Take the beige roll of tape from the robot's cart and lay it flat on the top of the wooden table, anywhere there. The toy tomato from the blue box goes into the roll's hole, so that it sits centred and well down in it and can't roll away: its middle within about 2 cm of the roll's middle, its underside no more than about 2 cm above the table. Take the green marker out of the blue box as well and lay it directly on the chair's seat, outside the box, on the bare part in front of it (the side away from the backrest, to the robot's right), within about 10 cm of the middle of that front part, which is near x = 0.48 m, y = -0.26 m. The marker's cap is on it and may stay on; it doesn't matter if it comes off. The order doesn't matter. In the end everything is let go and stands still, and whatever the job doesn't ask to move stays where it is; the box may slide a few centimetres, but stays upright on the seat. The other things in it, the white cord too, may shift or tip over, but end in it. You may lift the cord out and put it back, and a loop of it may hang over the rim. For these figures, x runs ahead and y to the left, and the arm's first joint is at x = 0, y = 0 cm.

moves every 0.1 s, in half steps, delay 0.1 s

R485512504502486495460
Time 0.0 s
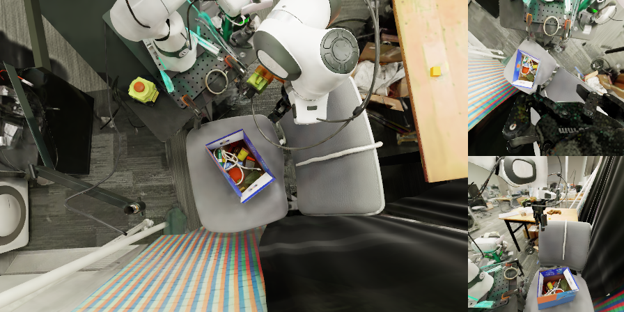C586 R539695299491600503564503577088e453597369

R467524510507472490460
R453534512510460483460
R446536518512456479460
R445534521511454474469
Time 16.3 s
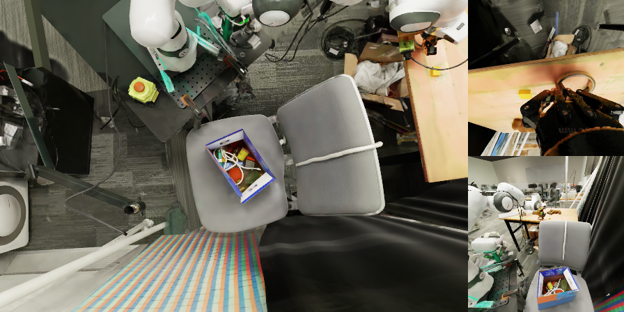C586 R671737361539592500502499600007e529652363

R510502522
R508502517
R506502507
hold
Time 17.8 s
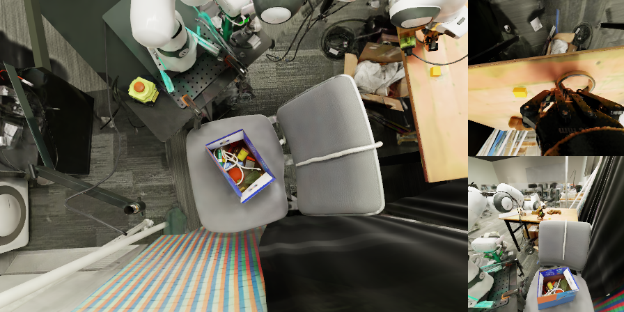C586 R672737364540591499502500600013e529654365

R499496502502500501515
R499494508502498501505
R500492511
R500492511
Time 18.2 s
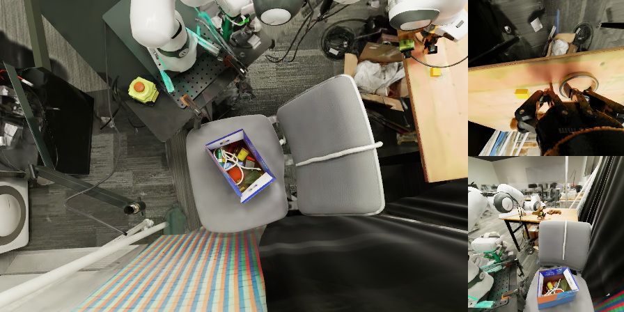C586 R672738363540591499502500600034e530654364

R500492511
R499494508
R498496505
R497498503
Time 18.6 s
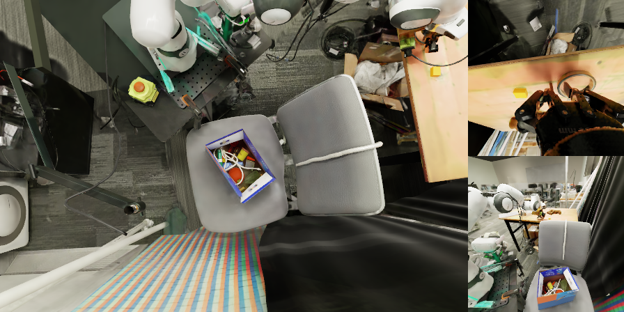C586 R672737364541591500502499600034e530654364

R496500500
R474458499
R453414497498500504500
R422384489500504509500
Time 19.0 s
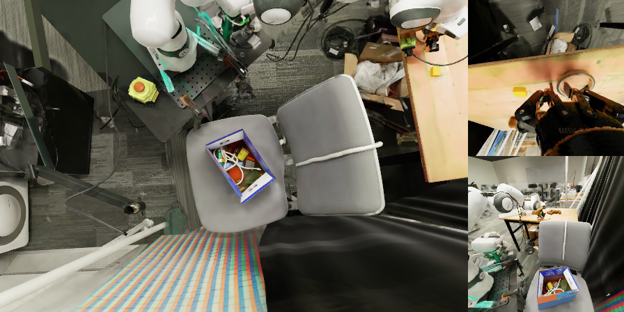C586 R673737364541591500501499600034e530654364

R391370480502508516500
R366374471503514523500
R385416473503512519500
R380424469503516519500
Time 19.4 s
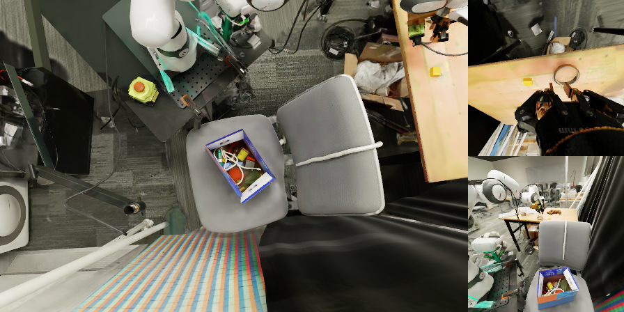C586 R664717363537593500503499600034e522638364

R370436462502518521500
R356434456503522523500
R355440453502522521500
R360450455502522516500
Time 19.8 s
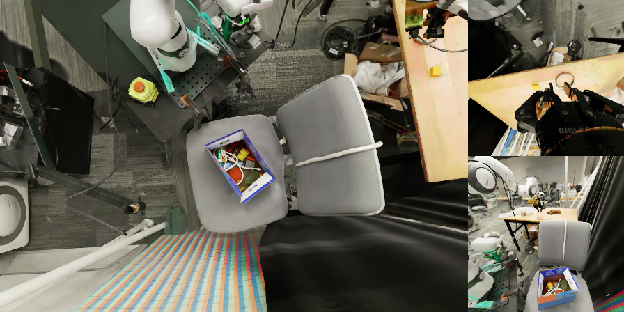C586 R652707359529596500507498600034e514626363

R366464458502520514500
R394482468501518512500
R396490467502518510500
R395494464500518509500
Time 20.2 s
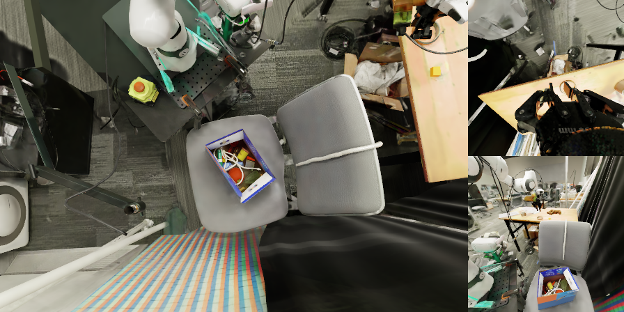C586 R637699354522598499514498599034e504616362

R386496460501520512500
R404496466500518509500
R399494466501518507500
R395494466501518507500
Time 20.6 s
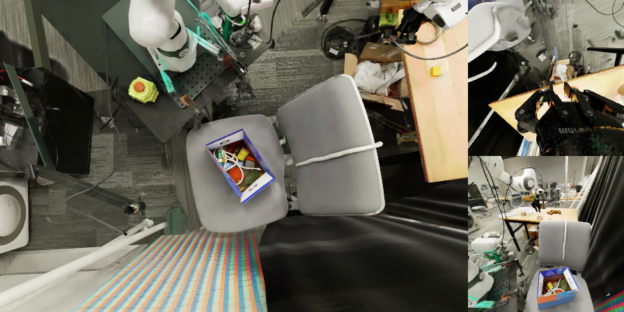C586 R624698350517599499519498598034e496610362

R385494462500520509500
R403494468501518507500
R401494467501518507500
R398498463501518507500
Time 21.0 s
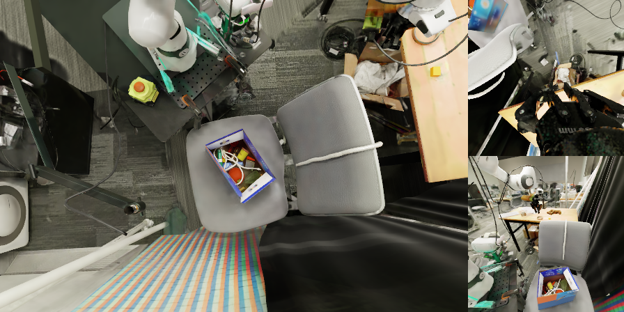C586 R614697346513599499524498597034e489606362

R389500459500520509500
R408500466501518507500
R406502465501518507500
R403504461501518507500
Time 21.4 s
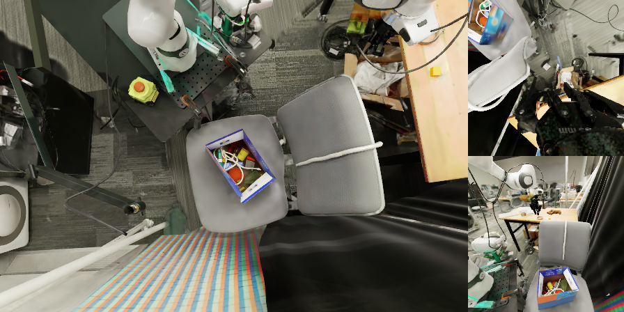C586 R601697341508600499530498596034e481603361

R394508457501520507500
R411506463500518504500
R410508462499518506500
R406510460499520506500
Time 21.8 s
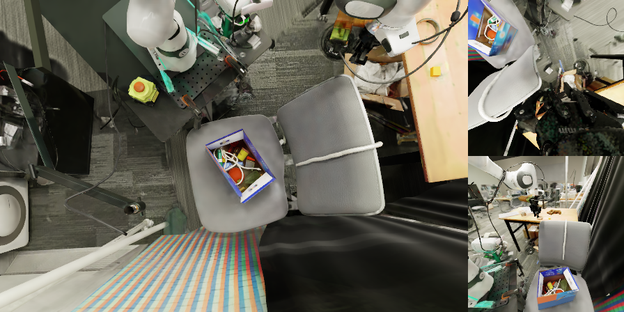C586 R591697335505600500535499594034e474601361

R398514453500520509500
R415512460499518506500
R415514456499518506500
R412518452499518508500
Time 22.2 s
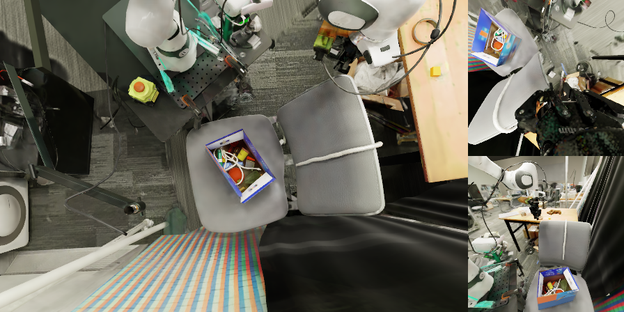C586 R580699330501600501540499591034e468599361

R404522446499518508500
R419518455497516507500
R419520451497514507500
R416522447496514509500
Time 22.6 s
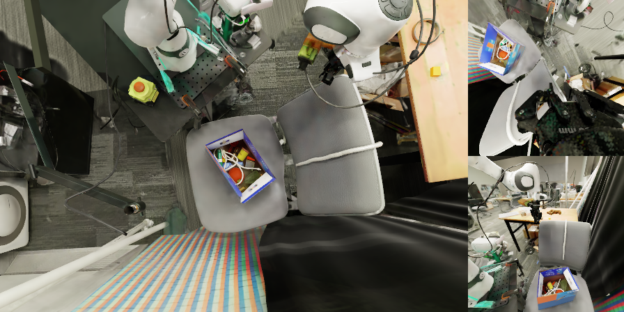C586 R570701324497600503547499589034e464598361

R409528440496514509500
R422522448494512508500
R421526445494510508500
R419528442494510508500
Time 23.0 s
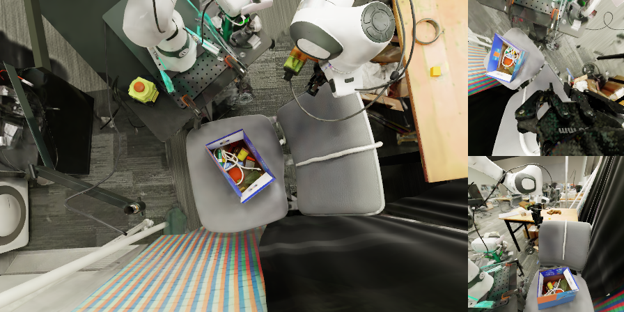C586 R561705317494600505552499585034e462598360

R411534434496512509500
R426526445496510509500
R425528443496510509500
R423530442494510508500
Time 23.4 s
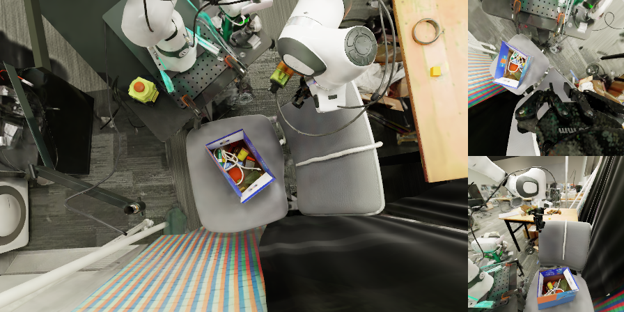C586 R553709310490599506557501582034e461598359

R415534436495512511500
R428530446494508508500
R429532444496508509500
R427536442496510509500
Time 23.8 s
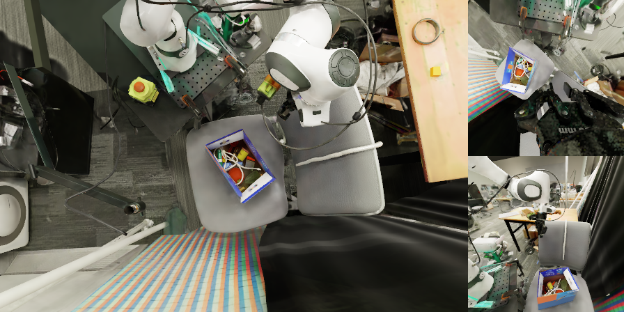C586 R544713303487599507561502579034e460598358

R420540434495512511500
R433536444494508508500
R433542444495508511500
R434548442495510511500
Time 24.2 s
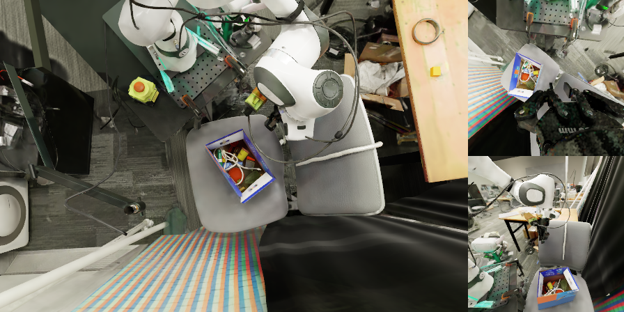C586 R535716296483598509565504576034e461598357

R427556437495512511500
R441548445494508508500
R441556445494508508500
R441562445493510510500
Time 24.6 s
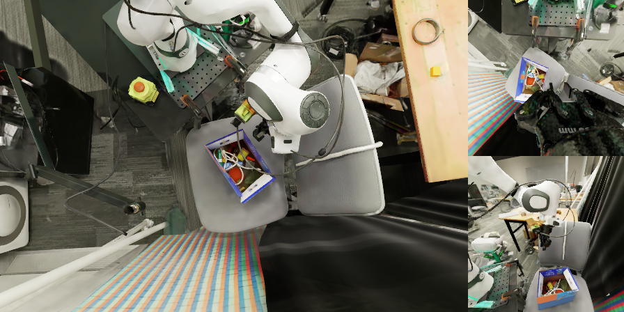C586 R527722290480597512568505573034e463599354

R436570443493510510500
R445560451493508510500
R447566452493508510500
R446572454493510510500
